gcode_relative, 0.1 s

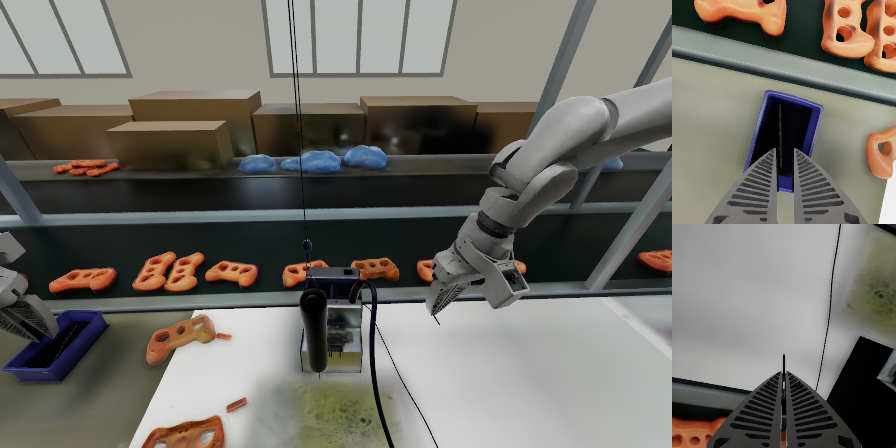R 278 -187 107, 14 17 -97, -33 94 12, 2. L 239 632 84, 8 -9 -99, 24 -97 11, 19. Base. Camera -116 27 579, 84 -1 -54, -1 -100 0

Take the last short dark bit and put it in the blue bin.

T1 G91 G1 X6.0 Y8.9 Z17.9 A2.1 B-0.2 C-4.6 S0.0
T2 G91 G1 X0.0 Y0.0 Z0.0 A0.0 B0.0 C0.0 S20.4
